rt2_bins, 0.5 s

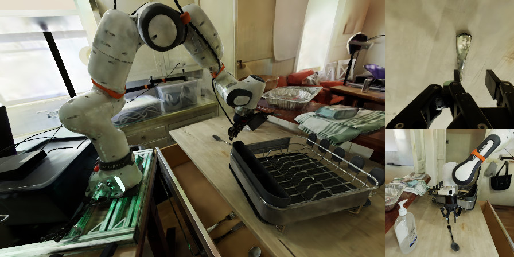R 545 200 66, -20 28 -94, -79 -61 -2, 38. Camera 286 -556 514, 5 90 -43, 99 -10 -11

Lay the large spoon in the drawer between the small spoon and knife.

0 128 128 128 128 128 127 144
